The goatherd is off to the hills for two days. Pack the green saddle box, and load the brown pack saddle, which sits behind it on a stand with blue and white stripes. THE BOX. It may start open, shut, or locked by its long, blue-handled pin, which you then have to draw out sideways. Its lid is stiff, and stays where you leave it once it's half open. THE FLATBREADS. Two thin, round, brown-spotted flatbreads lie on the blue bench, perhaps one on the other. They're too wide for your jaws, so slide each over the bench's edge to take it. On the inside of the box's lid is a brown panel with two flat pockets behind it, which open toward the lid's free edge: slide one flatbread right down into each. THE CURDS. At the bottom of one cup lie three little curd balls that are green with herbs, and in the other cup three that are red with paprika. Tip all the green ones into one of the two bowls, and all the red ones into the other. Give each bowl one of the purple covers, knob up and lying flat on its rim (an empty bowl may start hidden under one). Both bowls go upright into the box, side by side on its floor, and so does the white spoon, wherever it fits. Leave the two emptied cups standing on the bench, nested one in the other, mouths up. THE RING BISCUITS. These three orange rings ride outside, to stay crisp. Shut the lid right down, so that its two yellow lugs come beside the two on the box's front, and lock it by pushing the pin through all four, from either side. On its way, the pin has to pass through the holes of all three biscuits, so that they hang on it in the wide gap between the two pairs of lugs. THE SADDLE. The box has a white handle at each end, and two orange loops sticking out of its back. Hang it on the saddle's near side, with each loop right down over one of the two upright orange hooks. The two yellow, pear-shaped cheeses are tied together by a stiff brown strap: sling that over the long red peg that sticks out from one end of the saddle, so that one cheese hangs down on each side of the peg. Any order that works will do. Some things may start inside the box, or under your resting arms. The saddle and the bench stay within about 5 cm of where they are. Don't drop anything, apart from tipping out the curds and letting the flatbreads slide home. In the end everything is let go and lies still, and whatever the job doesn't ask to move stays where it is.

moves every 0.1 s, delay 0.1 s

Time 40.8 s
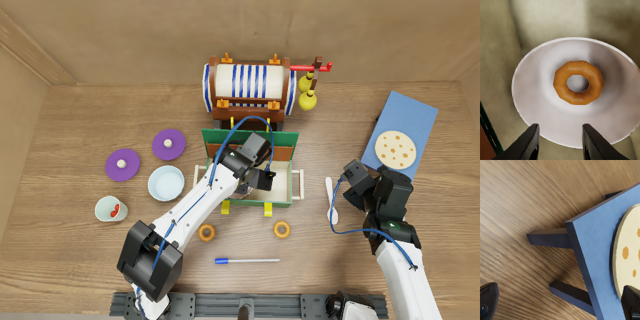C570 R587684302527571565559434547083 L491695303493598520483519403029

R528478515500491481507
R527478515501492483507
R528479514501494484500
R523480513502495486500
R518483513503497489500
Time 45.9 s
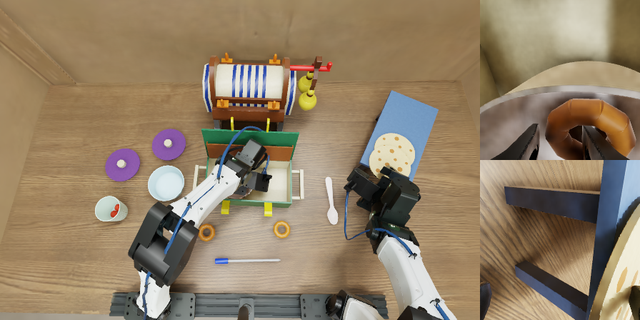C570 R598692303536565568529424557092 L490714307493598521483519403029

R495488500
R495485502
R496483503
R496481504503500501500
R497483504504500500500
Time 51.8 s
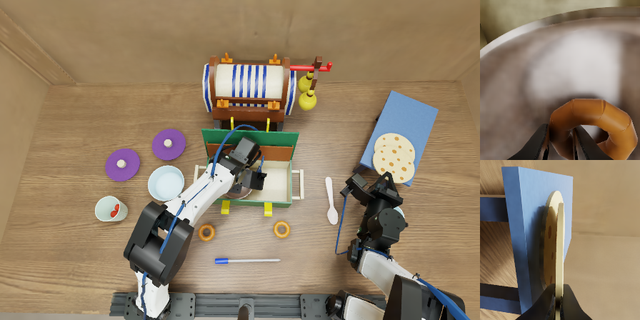C570 R598680304545516588508401514003 L485713308492597521483519403017

L484491499
L487491498
L489493498
L490495497501500499490
L490496497
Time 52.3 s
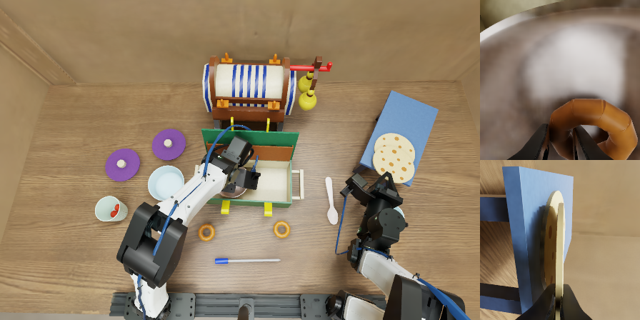C570 R598680304545516588508401514003 L481713308492597521483520403017

L489498496500500499490
L489498496
L489498496
L490498496
L491498496
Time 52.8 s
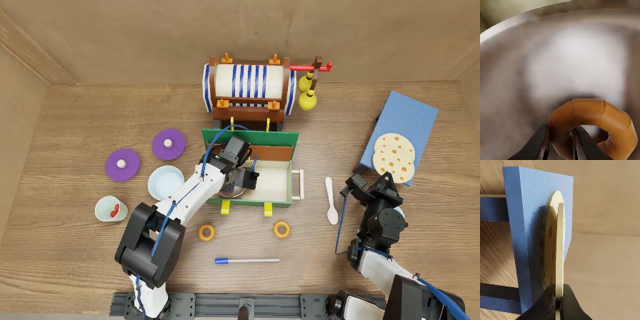C570 R598680304545516588508401514003 L480713308493597521483520404017

L491498496
L491498496
L493498497
L497498498
L500498499
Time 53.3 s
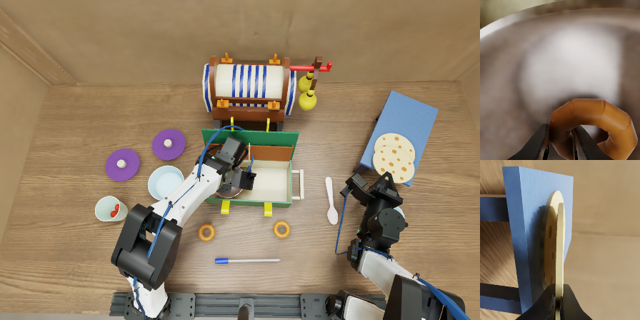C570 R598680304545516588508401514003 L478713308493597521483520403017

hold
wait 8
L511496501500501500490
L522493502501502500490
R494483502502499500498 L522472506503501499490
R488467503504497500498 L523453510505501498490
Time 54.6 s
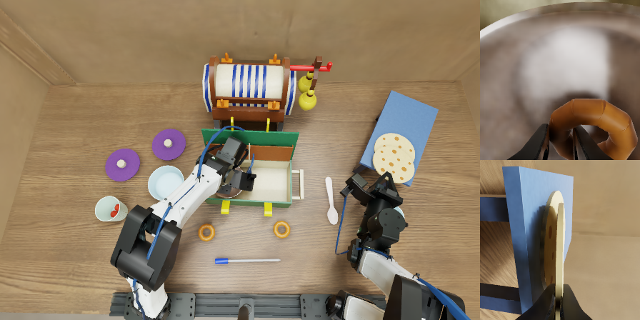C570 R597680304545516588508401515003 L479711307493598520482519403017

R478454503503494503498 L517444510506500497490
R468446505502491506498 L514439510507499497490
R462444505502490508498 L518446499505500498490
R459447504501490510498 L521456488503501498490
R467458504501492509498 L521470486
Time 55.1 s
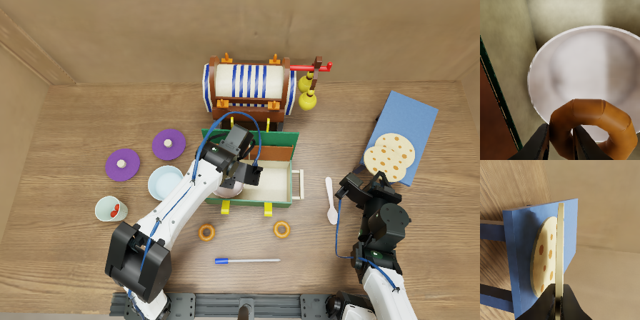C570 R587672302535530589514405527003 L483692307494597522480521404017

R471463503501493509498 L521481480501501499490
R471467502499493509498 L521488473501501500490
R468467501498492510498 L522491464500502500490
R474466503501493508498 L516496467
R474468503501493508498 L516500468499500501490
